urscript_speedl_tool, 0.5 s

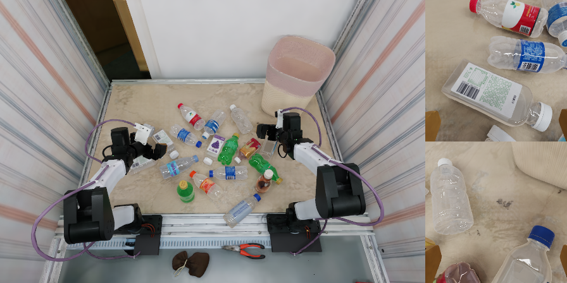R 248 851 545, -18 66 73, 98 19 7, 93. L -253 851 484, 42 60 68, 88 -8 -47, 93. Camera 962, -1 87 49, 100 1 0

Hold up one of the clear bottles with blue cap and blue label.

speedl(in_tool([0.015, -0.103, -0.015, -0.23, -0.53, 0.21]), a=5) # right
rq_move(0) # right
speedl(in_tool([-0.037, 0.070, -0.086, -0.26, -0.43, 0.41]), a=5) # left
rq_move(0) # left
